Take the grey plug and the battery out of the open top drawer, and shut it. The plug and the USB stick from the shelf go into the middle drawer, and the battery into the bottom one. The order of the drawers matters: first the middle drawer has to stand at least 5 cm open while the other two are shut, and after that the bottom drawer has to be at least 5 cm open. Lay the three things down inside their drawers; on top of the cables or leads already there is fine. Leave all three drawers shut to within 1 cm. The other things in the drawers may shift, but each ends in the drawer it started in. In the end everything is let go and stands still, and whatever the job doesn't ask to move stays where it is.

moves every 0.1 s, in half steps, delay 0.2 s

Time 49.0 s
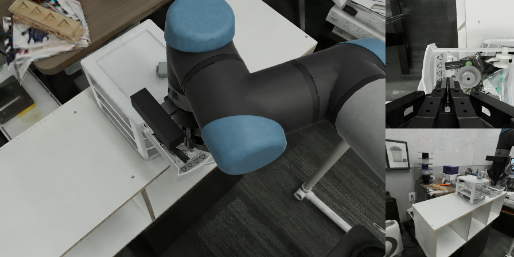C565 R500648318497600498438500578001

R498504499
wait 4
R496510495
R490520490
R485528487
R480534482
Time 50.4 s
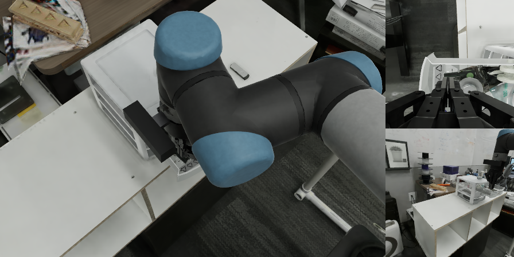C565 R497653315498600498437500578001

R498538499
R500538500
R500530500
R501520498
R501512498
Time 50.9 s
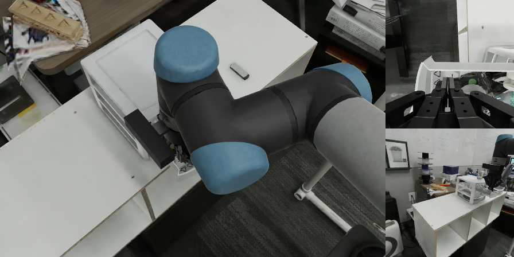C565 R496659315498600498437500578001

R501506498
R501502498
R501500498
R506500501
R512500507
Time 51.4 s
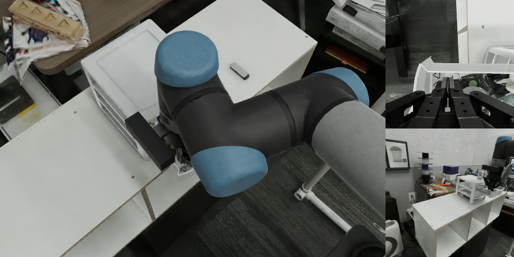C565 R496660315497600499437499578001

R516500512
R523500515
R520500513
R515500511
R510490506
R507482504
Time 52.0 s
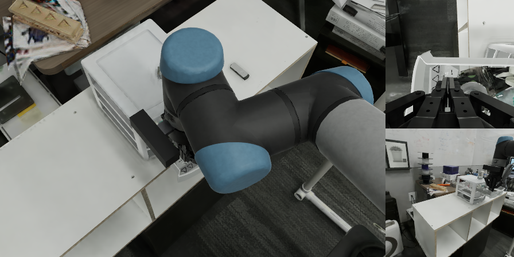C565 R498660317497600499437500578001

R505470503498514499499
R503460502500530500499
R503460502500544500499
R505464503501556498499
R506470501501562498499
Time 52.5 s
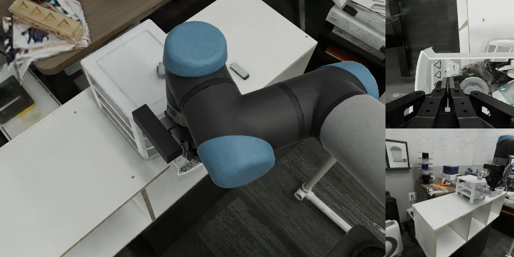C565 R499658317498600498441501581001

R508474502502566497499
R509476500504568497499
R511476501504568497499
R511476501504570497499
R511476501503570499499
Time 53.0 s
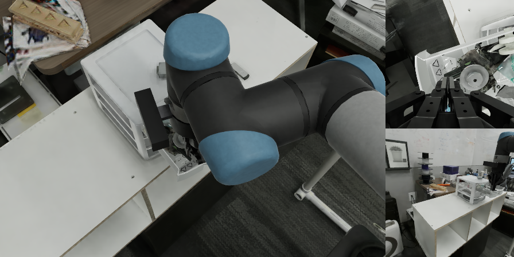C565 R500655317499600498469501595001

R511478501501570498499
R511478501501568498499
R509480500501552498499
R506484501503536499499
R503486502503520499499
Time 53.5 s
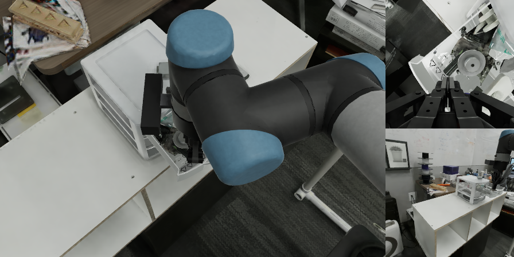C565 R502653317500600499505501600001

R502488501503510499499
R501490503
R499490502
R499492502
R497494501
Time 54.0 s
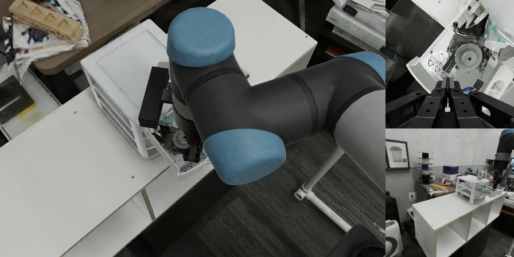C565 R502652317500600499516500599001

R498496499
hold
hold
hold
hold
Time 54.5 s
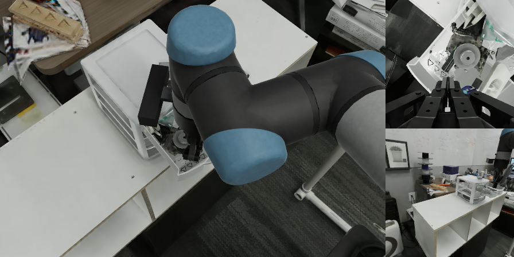C565 R502651317500600500517500599001

hold
R498506499499516502519
R497510498499530502519
R495516497500546500519
R495520497500554500519
R493522496500560500506
R493524496500562500500
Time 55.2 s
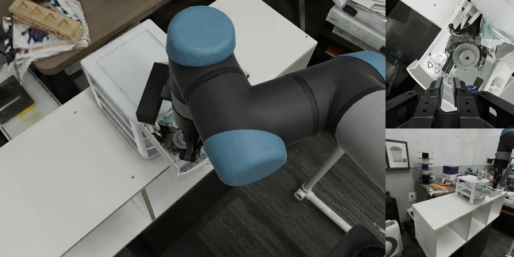C565 R502651317500600500526500596017

R493526496498564499500
R493526496498564499500
R495528497498548499500
R497528498498534499500
R499528497498518499500
